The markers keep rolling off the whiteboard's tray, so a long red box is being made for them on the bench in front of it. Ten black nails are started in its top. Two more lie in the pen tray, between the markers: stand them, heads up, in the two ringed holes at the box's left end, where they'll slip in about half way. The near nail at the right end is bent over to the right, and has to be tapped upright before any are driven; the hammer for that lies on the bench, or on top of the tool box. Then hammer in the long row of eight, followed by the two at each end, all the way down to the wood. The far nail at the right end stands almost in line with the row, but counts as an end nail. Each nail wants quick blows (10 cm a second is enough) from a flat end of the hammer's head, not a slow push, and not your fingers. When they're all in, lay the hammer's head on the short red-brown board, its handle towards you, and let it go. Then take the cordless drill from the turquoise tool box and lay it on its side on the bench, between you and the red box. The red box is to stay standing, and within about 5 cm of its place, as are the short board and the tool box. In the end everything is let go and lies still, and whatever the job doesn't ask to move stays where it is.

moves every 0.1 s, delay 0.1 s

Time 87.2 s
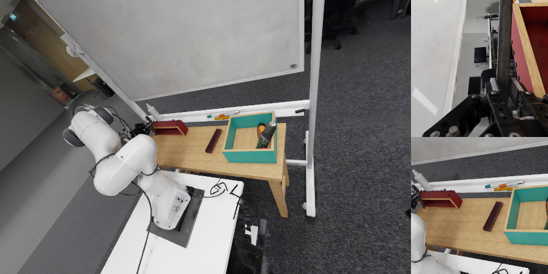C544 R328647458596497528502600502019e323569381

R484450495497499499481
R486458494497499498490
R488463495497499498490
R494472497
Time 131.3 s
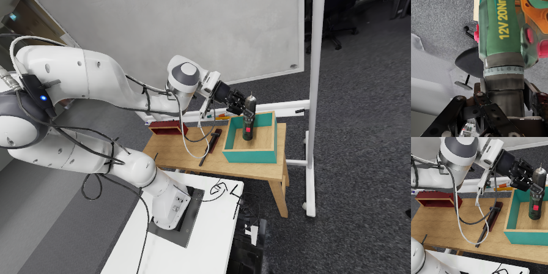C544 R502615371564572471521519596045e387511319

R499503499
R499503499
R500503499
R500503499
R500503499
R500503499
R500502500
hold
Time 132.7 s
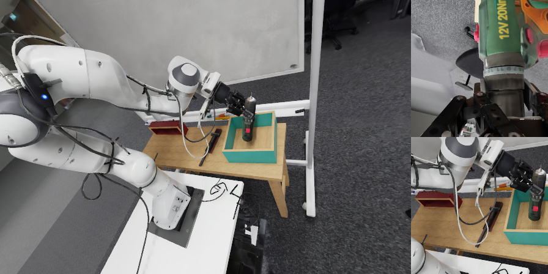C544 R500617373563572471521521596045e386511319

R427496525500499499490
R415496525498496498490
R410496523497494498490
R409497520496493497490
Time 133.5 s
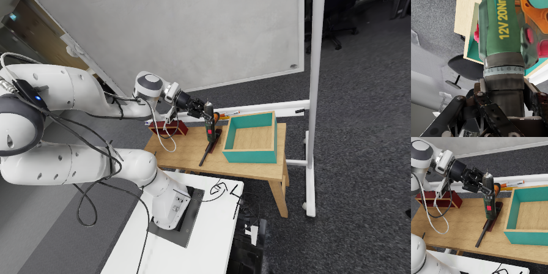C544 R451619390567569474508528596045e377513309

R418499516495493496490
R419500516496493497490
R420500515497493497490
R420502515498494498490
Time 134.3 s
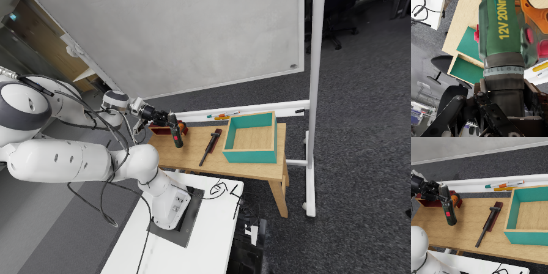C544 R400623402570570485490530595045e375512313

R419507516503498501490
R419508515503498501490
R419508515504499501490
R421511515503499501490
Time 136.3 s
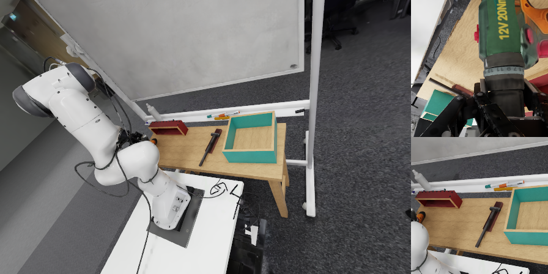C544 R333653414565576495481522596046e362521364

R506496500502500496490
R503497499
R502498499
hold
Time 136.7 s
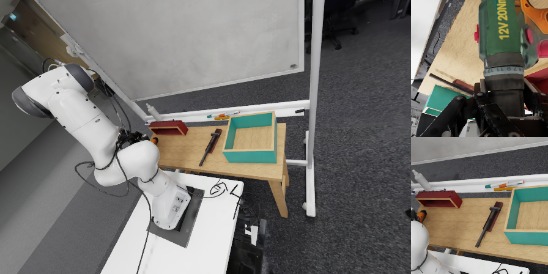C544 R334652413567574496482521596046e361521364

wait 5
R503503501499500502490
R505506502499500504490
R510509502499500509490
R515513502498499514490
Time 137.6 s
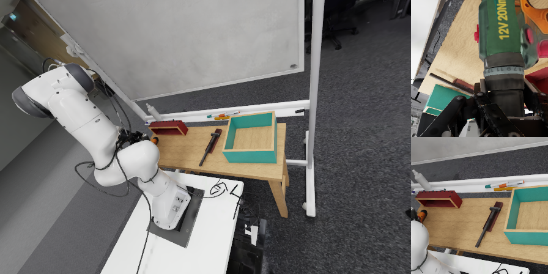C544 R335652414566575496483520596046e362520363

R522514501497499520490
R527513498496499524490
R530513497496500527490
R530515496497499528490
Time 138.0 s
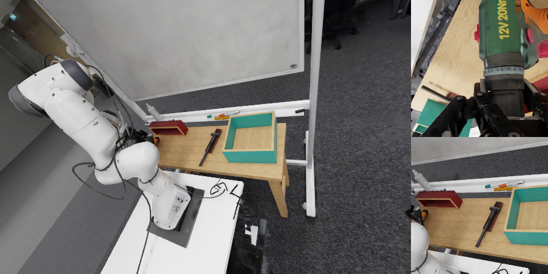C544 R341657416551586493479520596045e367517359

R530517496498499529490
R529519495498500529490
R527521495498500529490
R525522496499500529490
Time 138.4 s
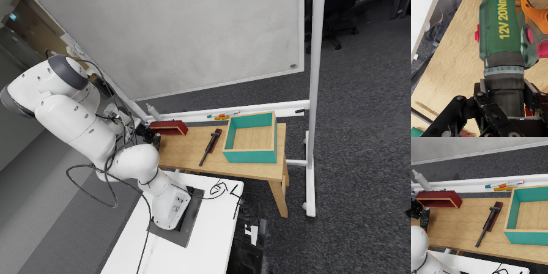C544 R348662417526596489474518595045e372514353

R523525497499500529490
R523526498499500528490
R522528499500501528490
R520531501500501527490
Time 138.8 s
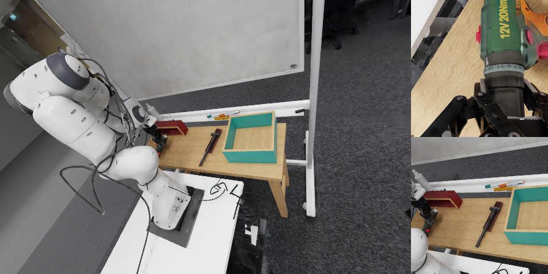C544 R354668416497599485469514594045e376514354

R518534503500501526490
R516536504500501524490
R514536504499502523490
R511535504499502522490
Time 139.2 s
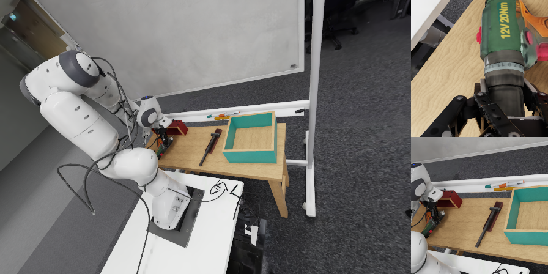C544 R358675416472595483466507594045e381517362

R508531504499502518490
R506528503499503515490
R504523503499503512490
R502520502499503510490
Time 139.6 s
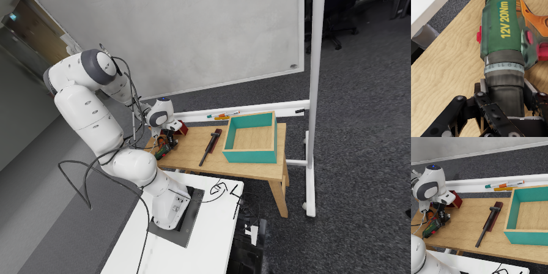C544 R360680416458589482464502593045e387521370

R501516501499504507490
R500513501498505505490
R499511500498505503490
R499509500499505502490
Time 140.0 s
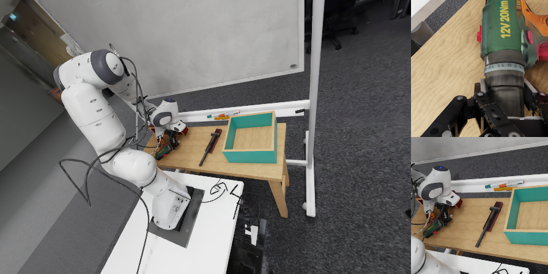C544 R360682417454587481463501593045e390524373

R498509500499505502490
R498509500499505502490
R499509500499505501490
R500508501499504501490
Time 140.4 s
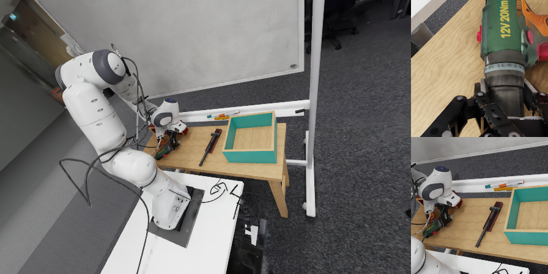C544 R360683416452586481465501594045e391524374

R500506502
R501504503
R501501504
R501500504
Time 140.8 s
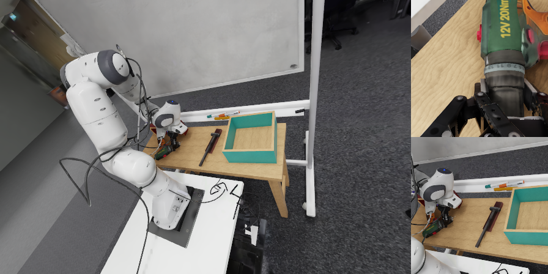C544 R359684416451585481467502594045e393525375

R501500504
R501500504
R501500504
R501500504
R501500504
R501500504
R501500504
R501500504
R501500504501500499536
R501500504501500499536
R501500504501500499536
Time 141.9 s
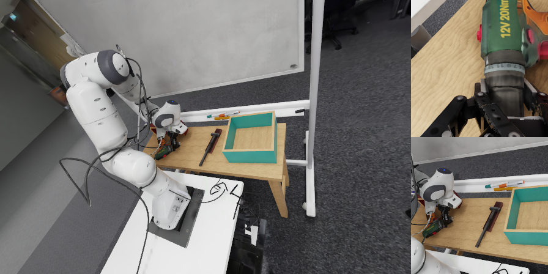C544 R359684417451585482468501595053e393525375

R501501499500500499528
R502501494499499499518
R502502491499499499508
R502501491
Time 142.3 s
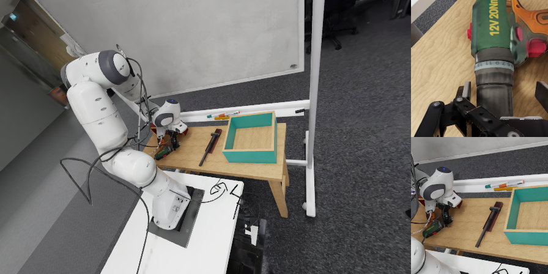C544 R359684419450585483468500595081e393526376

R502501491
R502500493
R502500495
R502499498
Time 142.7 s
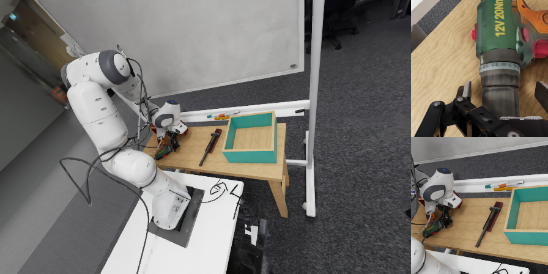C544 R359685417451585482468501595081e393526376

R502498499
R502498500
R502487500
R503475500
R502461500
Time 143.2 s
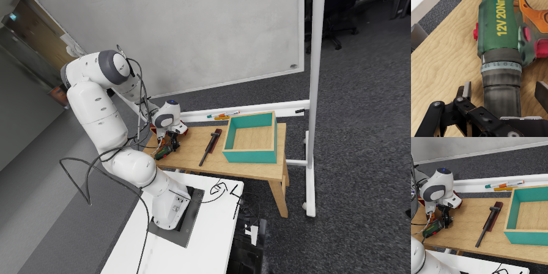C544 R360684417451586483467500594081e392524374

R500449498
R497436498
R495427496
R493421496
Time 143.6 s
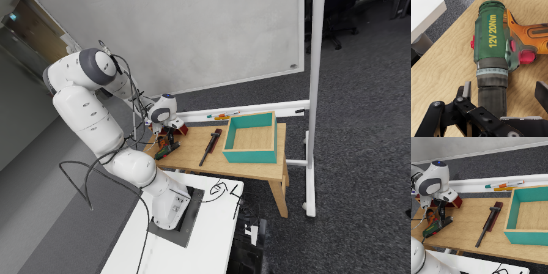C544 R359670419451585483467500594081e386518362

R492417495
R492420494499500499506
R492424493499500498506
R493437493499500499507
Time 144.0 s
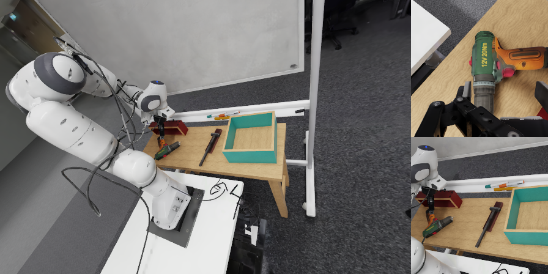C544 R356647420451586483467500594086e377512344

R494449494
R496467496
R497481497
R498490498
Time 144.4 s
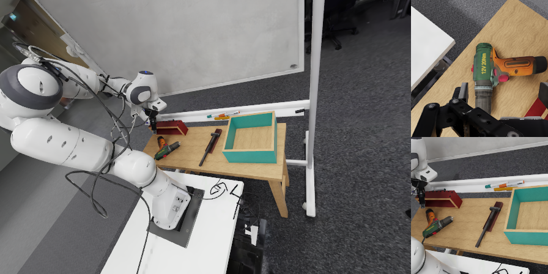C544 R355636419453587484467499594087e372511332

R498494498497500502500
R498495498497500502500
R498495498497500502500
R498496500
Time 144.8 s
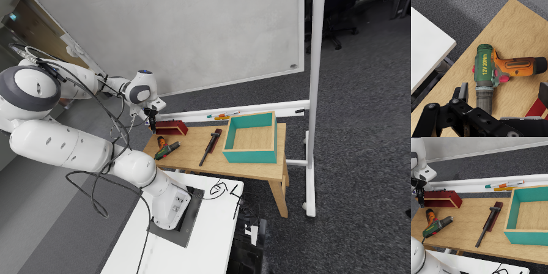C544 R355635418452586483467500594087e371511331

R498496502
R498497503
R499499502
hold
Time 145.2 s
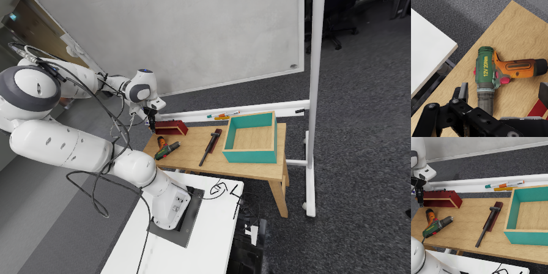C544 R355634418452586482467501594087e372511331

hold
R500502501
hold
hold
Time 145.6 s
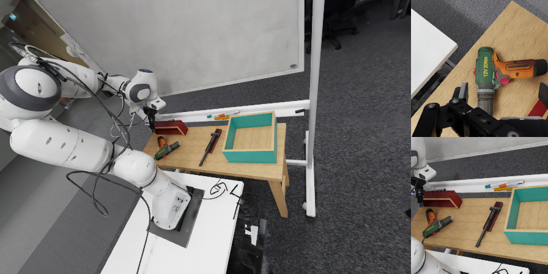C544 R355634418451585482467501594087e372511332

hold
hold
hold
hold
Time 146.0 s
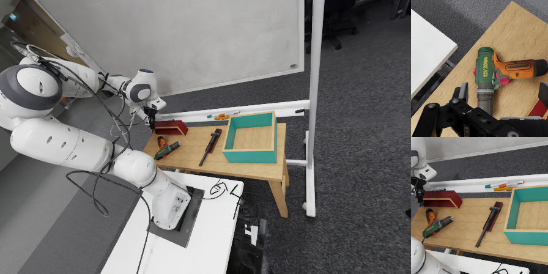C544 R355634418451585482467502594087e372511332

hold
hold
hold
hold
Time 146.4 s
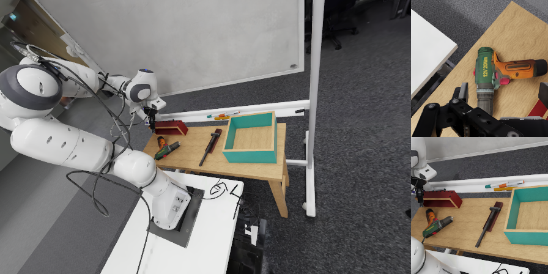C544 R355634418451585482467501594087e372511332

hold
hold
hold
hold
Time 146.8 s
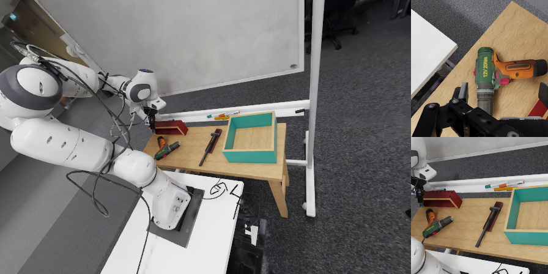C544 R355634418451585482467501594087e372511332

hold
hold
hold
hold
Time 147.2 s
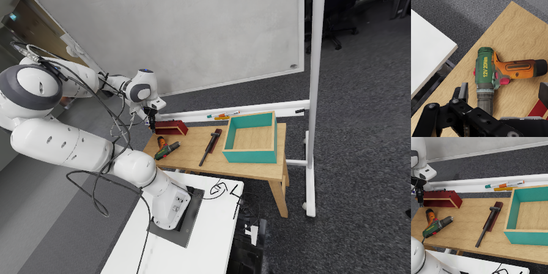C544 R355634418451585482467501594087e372511332

done
